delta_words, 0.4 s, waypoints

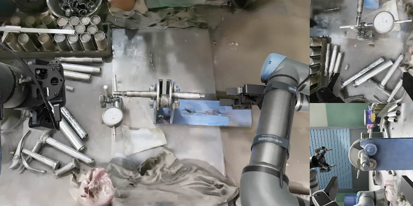R 208 855 300, -100 1 4, 1 100 0, 88. L -223 689 237, 19 96 22, 12 20 -97, 87. Camera 1048, 1 95 31, 100 -1 0

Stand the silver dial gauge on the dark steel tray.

R tipaway 0 L right 43 down 35 away 2 tipnear 1 cw 34 tipleft 9
